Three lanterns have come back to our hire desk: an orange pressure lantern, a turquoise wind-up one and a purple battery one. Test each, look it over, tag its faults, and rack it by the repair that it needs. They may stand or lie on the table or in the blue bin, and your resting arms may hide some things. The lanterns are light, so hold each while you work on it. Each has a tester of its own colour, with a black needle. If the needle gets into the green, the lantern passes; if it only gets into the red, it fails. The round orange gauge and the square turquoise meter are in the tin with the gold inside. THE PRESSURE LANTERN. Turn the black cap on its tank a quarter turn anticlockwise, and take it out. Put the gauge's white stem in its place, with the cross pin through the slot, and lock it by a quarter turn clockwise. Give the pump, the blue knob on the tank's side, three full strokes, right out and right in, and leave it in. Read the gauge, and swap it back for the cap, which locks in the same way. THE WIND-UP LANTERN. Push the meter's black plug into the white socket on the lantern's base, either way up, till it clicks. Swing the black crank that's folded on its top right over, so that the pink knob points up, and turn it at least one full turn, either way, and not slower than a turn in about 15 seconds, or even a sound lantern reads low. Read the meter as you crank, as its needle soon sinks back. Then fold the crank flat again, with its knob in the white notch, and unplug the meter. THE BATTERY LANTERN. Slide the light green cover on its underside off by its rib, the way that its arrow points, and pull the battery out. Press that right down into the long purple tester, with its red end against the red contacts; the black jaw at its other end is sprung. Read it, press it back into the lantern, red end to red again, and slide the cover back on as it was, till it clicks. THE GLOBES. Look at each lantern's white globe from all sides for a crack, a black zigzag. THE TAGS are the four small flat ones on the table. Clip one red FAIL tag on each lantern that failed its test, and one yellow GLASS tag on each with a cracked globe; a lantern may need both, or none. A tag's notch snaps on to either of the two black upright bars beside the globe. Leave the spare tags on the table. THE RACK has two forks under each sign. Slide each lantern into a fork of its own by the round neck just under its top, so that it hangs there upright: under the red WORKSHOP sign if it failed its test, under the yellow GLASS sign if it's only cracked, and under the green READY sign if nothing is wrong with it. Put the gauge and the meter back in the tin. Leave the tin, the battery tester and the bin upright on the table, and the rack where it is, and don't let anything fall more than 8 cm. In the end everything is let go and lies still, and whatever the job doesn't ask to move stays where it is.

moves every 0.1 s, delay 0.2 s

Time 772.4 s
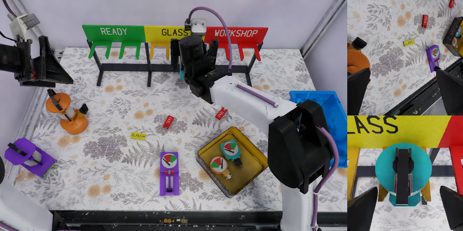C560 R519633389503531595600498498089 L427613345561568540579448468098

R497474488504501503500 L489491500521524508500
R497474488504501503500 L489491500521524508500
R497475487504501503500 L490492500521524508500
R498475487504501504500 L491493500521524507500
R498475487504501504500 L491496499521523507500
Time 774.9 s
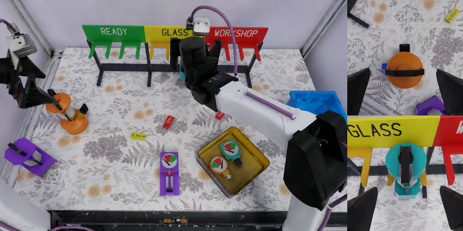C560 R518624381503527596600501497089 L415621346567564539550500413098

R500504501
R500504501 L499500502
R500504501 L499500502
R500504501 L499502501
R500503501 L499502501
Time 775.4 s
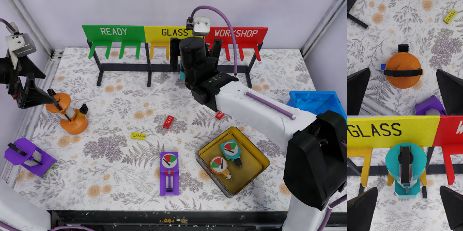C560 R518624381503527596600501497089 L415620345567564538550500413098

R500503501 L499502501
R500503501 L499502501
R500503501 L499502501
R500503501 L499502501
R500503501 L499502501
R500503501 L499502501
R500502501 L499502501
L499502501
L499502501
L499502501
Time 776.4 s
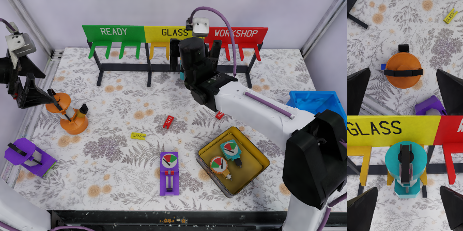C560 R518625381503527596600501497089 L415620345567564538550500413098

L499502501
L499511501500499501500
L499521502500498502500
L499530501
L500533498
L498527498502498502500
L499524498503499503500
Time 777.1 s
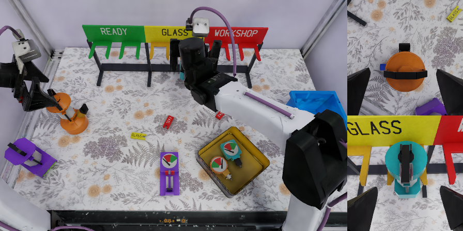C560 R518625381503527596600501497089 L415627346567564538551498414098

L499521498503499503500
L500518499503499503500
L499515498503499503500
L500509497502499502500
L500506496502499502500
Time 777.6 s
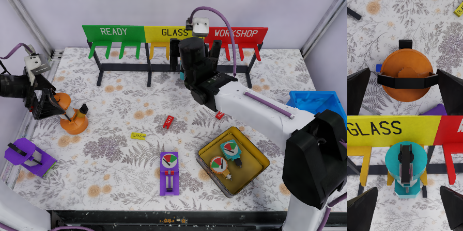C560 R518625381503527596600501497089 L415638347567564538552498414098

L500504495
L501507494
L502507493
L502507494
L502507493
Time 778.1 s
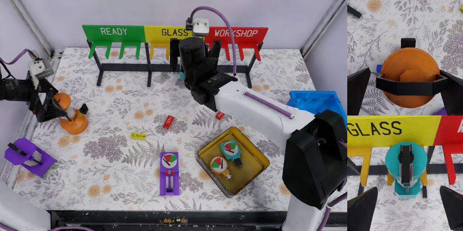C560 R518625381503527596600501497089 L414642347566564540552500414098

L501504494
L501502493
L502500493
L502500493
L503500492
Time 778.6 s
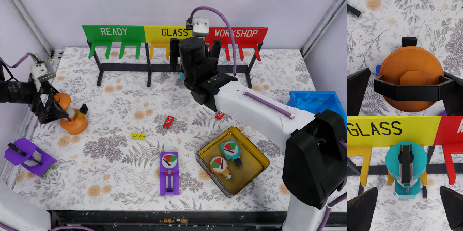C560 R518625381503527596600501497089 L414644348566564540552500414098

L502499492
L502499493
L501497496
L500499498
hold
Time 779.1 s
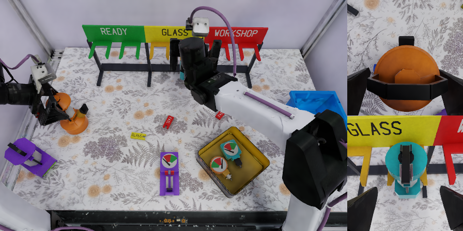C560 R518625381503527596600501497089 L415644346565564540552500415098

L500502499
hold
hold
hold
L500501500500501500460
L500501500500501500460
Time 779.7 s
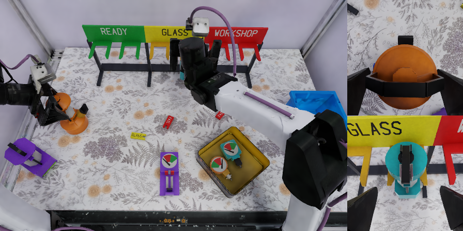C560 R518625381503527596600501497089 L414644346565565540552501415098

L500501500500501500460
L500501501500501500460
L500501501500501500460
L500501501500500500460
R502494496496498503500 L500486500
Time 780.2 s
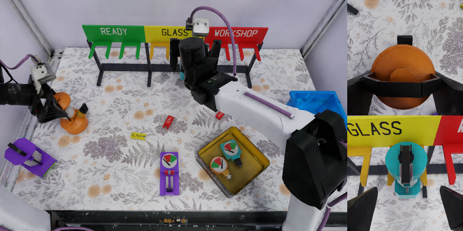C560 R518625381503527596600501497089 L415644345565565540553500415077

R505487492492496506500 L501471500
R505486492493496506500 L501469500
R508480488491497508500 L516466502498499502490
R510474485491497510500 L530470502495498504490
R509467482489496512500 L543470499491497505490
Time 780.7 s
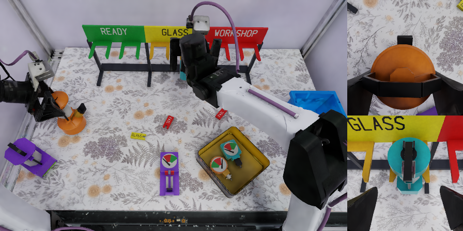C560 R517625380499534594600503500089 L414640345564566539553499415077

R508469484492497511500 L538469500494496504490
R509473483491498511500 L536465500497493505490
R508480482489498511500 L534467501499490506490
R508483481487498511500 L540469501498489507490
R508484483489499509500 L536472504500491505490
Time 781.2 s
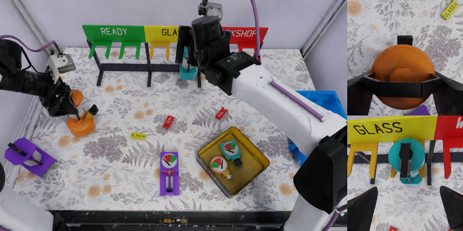C560 R520617377491544589599515503089 L428637343558576530554491416077

R508485482489499510500 L536474506502489504490
R508487481488499510500 L534474508503486504490
R508486480487500511500 L539472509505484505490
R508486483490500510500 L535472508507487503490
R507490483489501510500 L536472508508485500490
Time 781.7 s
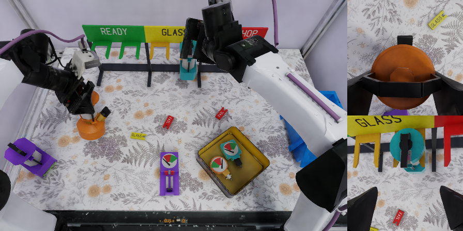C560 R522614374486554583597524501089 L441634341550582527560490421077

R507496482487501510500 L535473509509483499490
R507493481486501511500 L540474510509481499490
R506494486489501509500 L536477509509485498490
R506500486487502509500 L537476509509483496490
R505507485485502509500 L536475511511481494490
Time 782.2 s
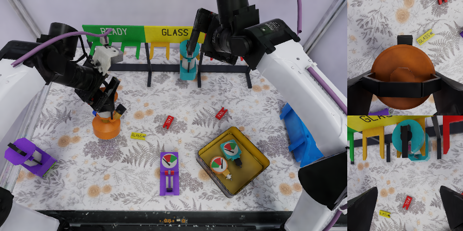C560 R524608370479561577593535497089 L456630340542584534570494428077

R505508485483502510500 L542473511512479493490
R504510488486502508500 L536473511513483493490
R505510487484503509500 L538471512514482490490
R505511485483503510500 L537470514514479488490
R504508486483503510500 L537469514515479487490
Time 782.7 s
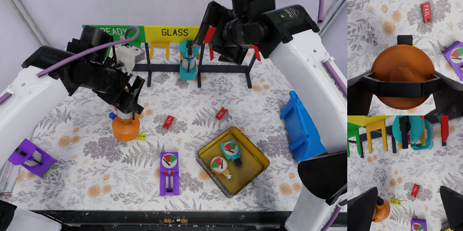C560 R527606367475567570589544490089 L470628338537583541579494439077

R506509484481504512500 L546466513516479483490
R506510482479505513500 L548464514517478480490
R504511483481504511500 L539464515516479481490
R505511482480505512500 L541461516517479478490
R504510481479505514500 L544458516517477475490
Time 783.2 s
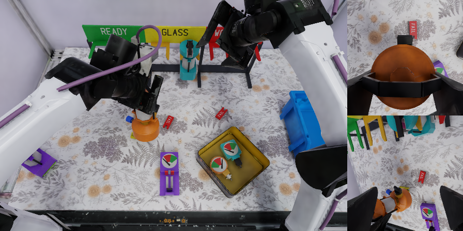C560 R530606363468575558581554476089 L485627337534578552589490456077

R503509484482504511500 L535460517516481478490
R504509484481506512505 L540458516516481475490
R504509483480506513505 L542456516516480473490
R504510480477508516500 L547456516516478470490
R506510480475509517500 L552455514516478467490
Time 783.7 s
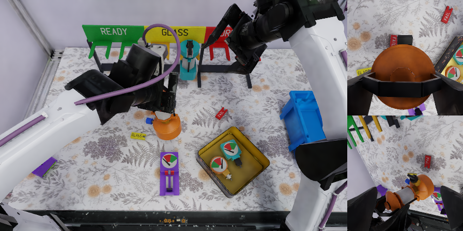C560 R532607359462579548573558463092 L496625336534571562594480471077

R506512480474509517500 L553456515516478464490
R504514478473509518500 L551458517515477463490
R503518477472509518500 L538462519513482470490
R503519476472509518500 L526465520512486476490
R503513476474510518500 L516467520511490482490
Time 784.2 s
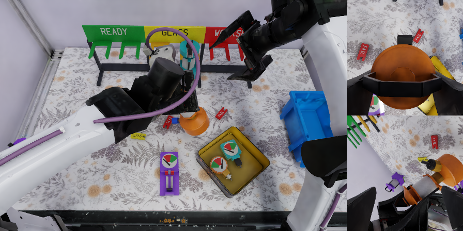C560 R535608355452580536556560443094 L510621335536558573591460486077

R503506476476510519500 L511468518510491485490
R503502475478511519505 L511470516510493486490
R503499475479511520505 L511470515510494487490
R502501476480511520500 L512471514510496488490
R502503478480512520500 L511474511509497490490
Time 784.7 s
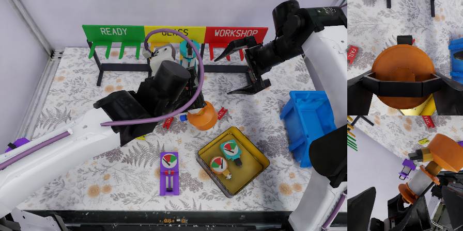C560 R539617350441579519537547420096 L513619337535553577588453493077

R502508479480512520500 L511478508507499491490
R502509480480512520500 L509483506506500493490
R502509482481511520500 L508487504504501495490
R501507484482511519500 L505490502503501497490
R499502486486508516500 L503495501
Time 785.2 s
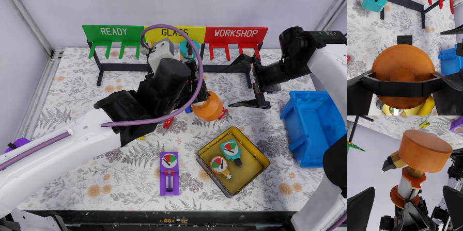C560 R541624344429570511516530406098 L515615339536546582584447493077

R495500488490506513500 L502498500
R491497489493505511500
R490497489494504510500
R490498489493503509500
R492498491494503508500
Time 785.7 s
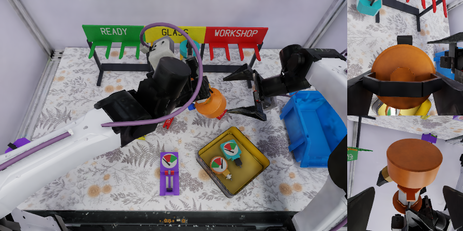C560 R542629342422562509504519402098 L516613340537543582583445492077

R491499490493503508500
R490501488493502508500
R491498488494501507500
R491494488496500506500
R492492488496500505500
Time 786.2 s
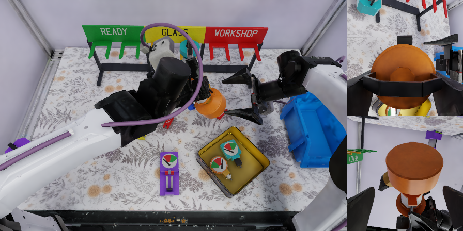C560 R541632342420559510499515401098 L516613340537543582583445492077

R492493487496500505500
R493493486496499505500
R493493486496499505500
R494493489496499504500
R496495492497499503500
